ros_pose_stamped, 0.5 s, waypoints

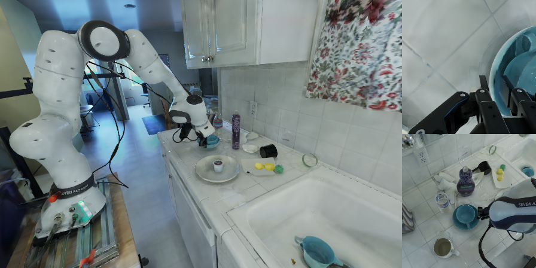R 616 58 53, 32 33 -89, 62 63 47, 22. Camera 158 -687 486, 47 80 -38, 85 -53 -7
pose: {position: {x: 0.6160, y: 0.0581, z: 0.0533}, orientation: {x: 0.368, y: 0.899, z: 0.223, w: 0.088}}
gripper: {position: 0.0221}

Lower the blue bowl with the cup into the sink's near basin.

pose: {position: {x: 0.6253, y: 0.0640, z: 0.0348}, orientation: {x: 0.368, y: 0.898, z: 0.225, w: 0.089}}
gripper: {position: 0.0204}
